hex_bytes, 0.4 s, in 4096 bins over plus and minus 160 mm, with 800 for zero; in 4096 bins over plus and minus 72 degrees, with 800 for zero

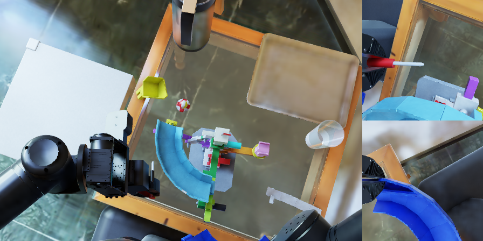R 227 954 -139, 3 99 -14, -67 12 73, 4. L -71 930 13, 32 92 -22, 95 -30 9, 15. Camera 1086, 0 98 19, 100 0 0

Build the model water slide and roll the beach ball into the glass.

8019257687EB84B728FFF6249337A277179280FFFF
